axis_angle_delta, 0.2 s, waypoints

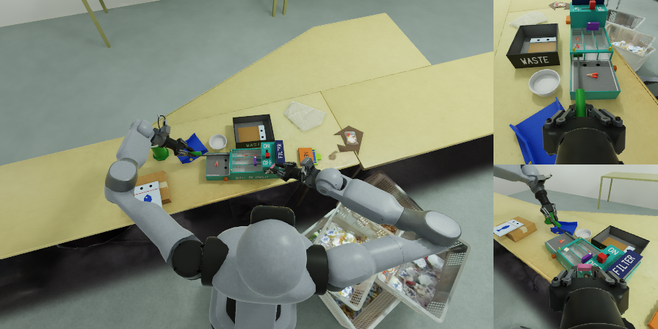R 449 -43 199, 48 65 -58, 80 -60 -1, 30. L 556 353 84, 5 -66 -75, -100 -10 2, 20. Camera -95 41 1249, 46 3 -89, 6 -100 0

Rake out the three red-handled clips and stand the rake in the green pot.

right position: 0.0 -0.1 0.0; rotation: -0.21 0.15 -0.97 0.1; gripper: 0.0
left position: 0.1 -2.0 1.0; rotation: -0.66 -0.62 -0.43 0.2; gripper: 0.0
